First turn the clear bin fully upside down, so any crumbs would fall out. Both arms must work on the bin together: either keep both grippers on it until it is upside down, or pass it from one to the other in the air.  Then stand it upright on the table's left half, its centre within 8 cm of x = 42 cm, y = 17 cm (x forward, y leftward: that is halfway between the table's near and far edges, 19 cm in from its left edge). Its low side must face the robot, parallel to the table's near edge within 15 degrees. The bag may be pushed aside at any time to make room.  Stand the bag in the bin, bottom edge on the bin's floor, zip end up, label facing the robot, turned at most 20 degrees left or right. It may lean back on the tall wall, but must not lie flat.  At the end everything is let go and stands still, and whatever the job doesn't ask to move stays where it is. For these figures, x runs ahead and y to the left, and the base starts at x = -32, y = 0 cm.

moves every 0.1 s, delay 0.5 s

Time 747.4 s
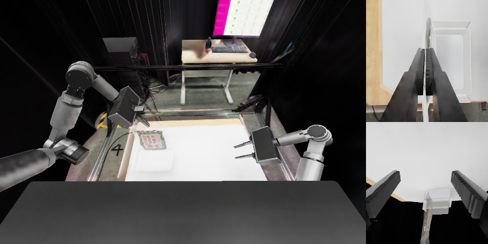C551 R566653321437577511483499401055e601630256 L456621342543590500502499400002e390597303 E500552

hold
hold
hold
L500493500
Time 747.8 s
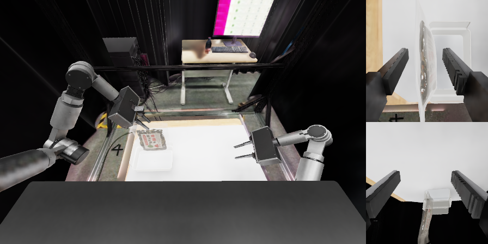C551 R566653321437577511483499401055e601630256 L457621342543590500502499400041e390597303 E500552

L500487500
L500488500
L500488500
L499486500
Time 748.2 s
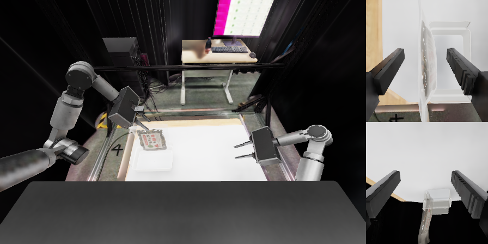C551 R566653321437577511483499401055e601630256 L457621342543590500502499400045e390597303 E500552

L499485500
L499486500
L498486500
L497486500
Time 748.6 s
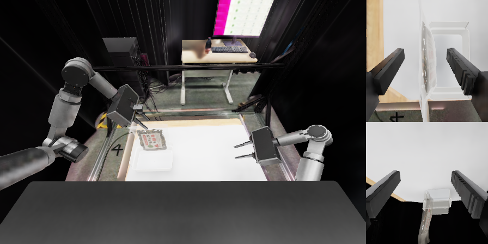C551 R566653321437577511483499401055e601630256 L456618342542591500502499400045e390595305 E500552

L497485500
L498486500
L498486501
L497486500
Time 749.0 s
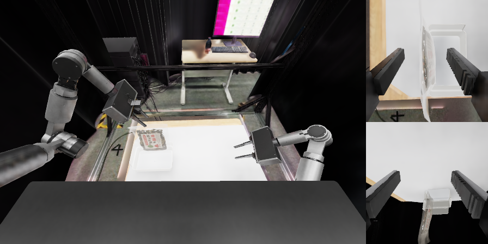C551 R566653321437577511483499401055e601630256 L455612342542591500502499400046e390591307 E500552

L497485500
L497486500
L498490500
L499494500
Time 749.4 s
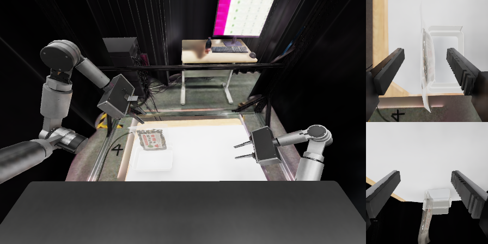C551 R566653321437577511483499401055e601630256 L454607342542591500502499400046e390588309 E500552

L500497500
hold
hold
hold
